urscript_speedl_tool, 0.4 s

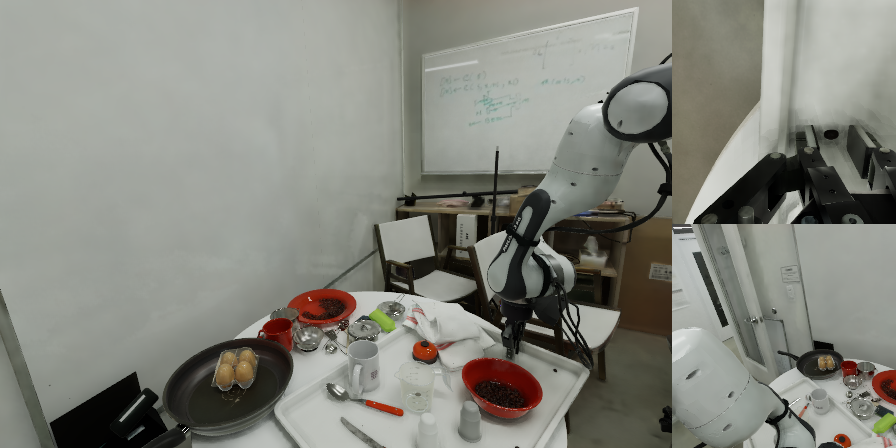R 449 589 779, -1 100 0, -72 -1 -69, 29. Camera 606, -2 24 97, 100 6 0

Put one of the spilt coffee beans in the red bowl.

speedl(in_tool([-0.001, 0.003, -0.005, -0.01, 0.00, 0.00]), a=5)
rq_move(255)
